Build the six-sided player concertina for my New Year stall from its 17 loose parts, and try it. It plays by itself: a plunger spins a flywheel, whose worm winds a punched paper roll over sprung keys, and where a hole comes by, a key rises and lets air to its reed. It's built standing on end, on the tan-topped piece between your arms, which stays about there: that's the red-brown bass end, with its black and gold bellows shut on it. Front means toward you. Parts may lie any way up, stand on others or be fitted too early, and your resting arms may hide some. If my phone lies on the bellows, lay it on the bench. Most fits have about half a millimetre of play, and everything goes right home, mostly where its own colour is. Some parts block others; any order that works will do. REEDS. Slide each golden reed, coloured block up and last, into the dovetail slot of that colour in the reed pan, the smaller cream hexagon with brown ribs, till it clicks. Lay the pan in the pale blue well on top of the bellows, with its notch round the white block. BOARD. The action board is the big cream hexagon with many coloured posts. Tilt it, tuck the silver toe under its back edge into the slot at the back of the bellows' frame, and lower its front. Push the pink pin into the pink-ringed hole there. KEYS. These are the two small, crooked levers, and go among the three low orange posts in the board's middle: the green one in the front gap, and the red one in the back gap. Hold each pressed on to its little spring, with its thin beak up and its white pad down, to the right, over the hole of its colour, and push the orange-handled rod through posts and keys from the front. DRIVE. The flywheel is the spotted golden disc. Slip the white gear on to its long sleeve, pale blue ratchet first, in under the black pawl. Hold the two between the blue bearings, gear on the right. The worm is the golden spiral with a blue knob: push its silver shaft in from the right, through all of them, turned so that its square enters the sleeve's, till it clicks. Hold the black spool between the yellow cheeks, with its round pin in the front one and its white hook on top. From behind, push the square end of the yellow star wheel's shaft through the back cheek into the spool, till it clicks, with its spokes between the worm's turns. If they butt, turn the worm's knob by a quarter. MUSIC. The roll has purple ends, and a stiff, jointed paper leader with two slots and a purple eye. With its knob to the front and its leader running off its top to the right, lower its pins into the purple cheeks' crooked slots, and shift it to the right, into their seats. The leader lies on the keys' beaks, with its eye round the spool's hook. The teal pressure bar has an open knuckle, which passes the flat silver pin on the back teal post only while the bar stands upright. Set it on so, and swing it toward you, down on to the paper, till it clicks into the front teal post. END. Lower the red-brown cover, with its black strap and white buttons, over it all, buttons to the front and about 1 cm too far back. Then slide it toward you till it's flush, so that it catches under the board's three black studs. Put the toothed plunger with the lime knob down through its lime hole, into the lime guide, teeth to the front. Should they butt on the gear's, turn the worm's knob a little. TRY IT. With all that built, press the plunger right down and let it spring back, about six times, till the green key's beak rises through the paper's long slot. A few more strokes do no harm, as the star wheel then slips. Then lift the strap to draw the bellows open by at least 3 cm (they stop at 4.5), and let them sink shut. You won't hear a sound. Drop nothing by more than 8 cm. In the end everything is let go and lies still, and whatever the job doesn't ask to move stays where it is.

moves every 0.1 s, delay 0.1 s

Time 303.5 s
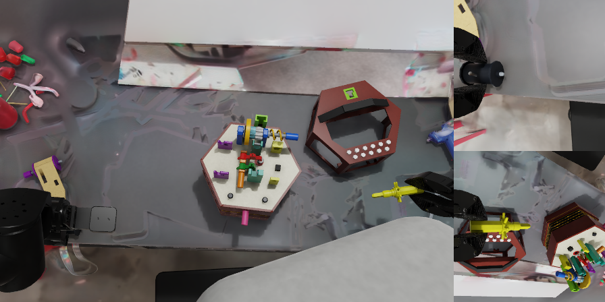C572 R588684297449572547475435572016e648574216 L407725278483598502498502400031e388603226

R477509543509485501490e500537536
R472509546509484501490e495538541
R468508547508483501490e490539546
R465507548508482500490e485537551
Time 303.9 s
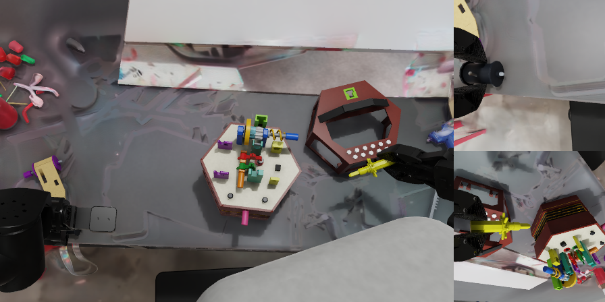C572 R577688313436565541462427557016e646589231 L407725278483598502498502400031e388603226

R462506548508482499490e478534553
R459505546508482498490e473530555
R457503543507482497490e467526554
R457500540506483497490e463520552
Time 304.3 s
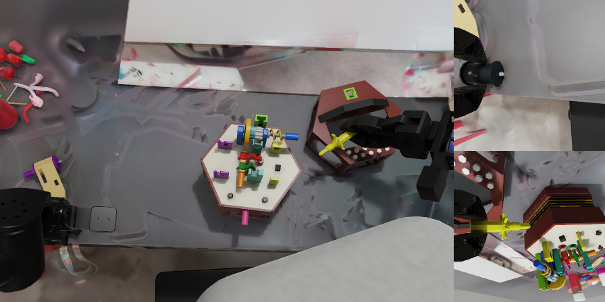C572 R560692329428563529448423537015e636602251 L407725278483598502498502400031e388603226

R457498536505485497490e460515549
R459497530504486497490e459510544
R461495524503488496490e459506539
R466494520502490496490e462502533
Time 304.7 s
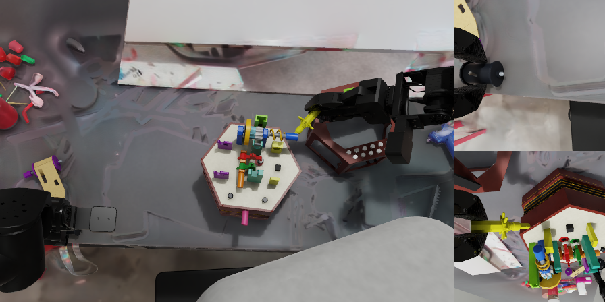C572 R542691340426565516438424520015e620608269 L407725278483598502498502400031e388603226

R470495514501490497490e465500527
R476496511501492497490e470499522
R482496508501495498490e479498514
R491497505e489498507
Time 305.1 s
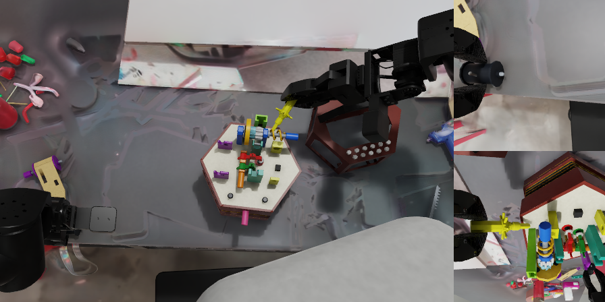C572 R530690344427568508433426510015e607608279 L407725278483598502498502400031e388603226

R497499502e496500502
hold
hold
R500502498
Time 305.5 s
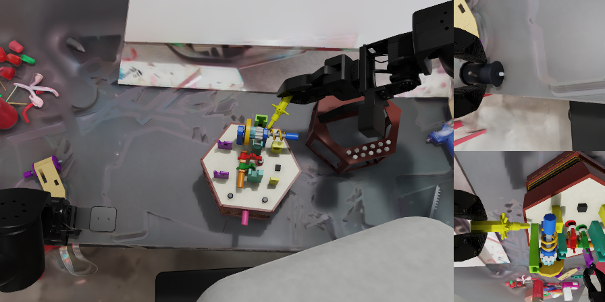C572 R529689346427568507433427509015e604608280 L407725278483598502498502400031e388603226

R500502498
hold
hold
hold
